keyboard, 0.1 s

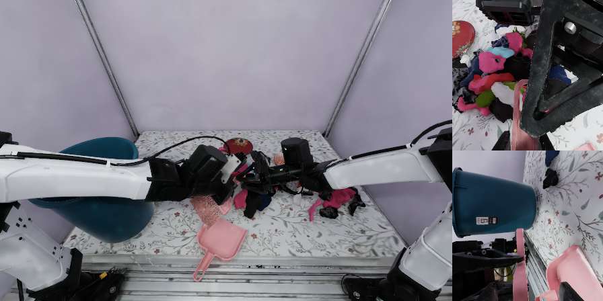R 48 426 348, -95 31 2, 30 94 16, 49. L 12 422 338, 55 65 53, 61 13 -78, 21. Camera 579, -1 64 77, 100 1 0

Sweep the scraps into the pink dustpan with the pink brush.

R> x1 L> d1 r2 l1 x21
